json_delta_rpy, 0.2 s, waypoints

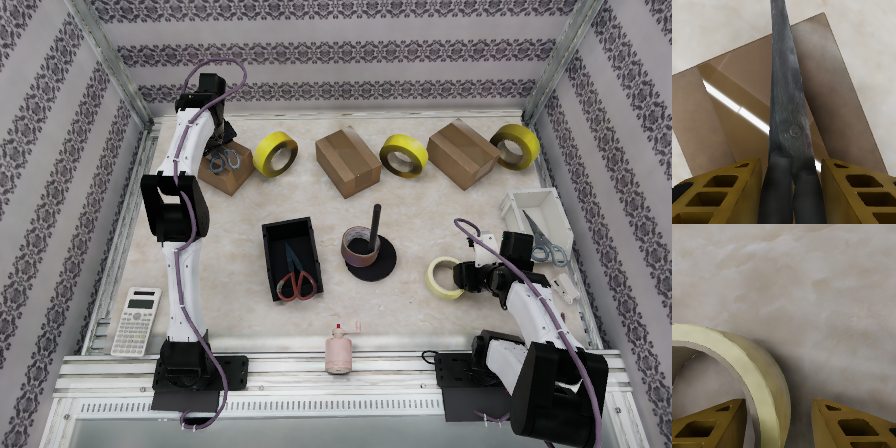R 219 -301 36, 49 21 -84, 17 -98 -14, 31. L 556 329 109, 35 26 -90, 60 -80 1, 29. Camera -169 3 961, 49 1 -87, -1 -100 -1

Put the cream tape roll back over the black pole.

{"right": {"position": {"x": 0.2, "y": 0.0, "z": 0.2}, "rotation": {"roll": -0.3, "pitch": 0.1, "yaw": 0.2}, "grip": 0.33}, "left": {"position": {"x": -0.6, "y": 2.5, "z": -9.2}, "rotation": {"roll": 1.3, "pitch": 0.0, "yaw": 1.5}, "grip": 0.00}}
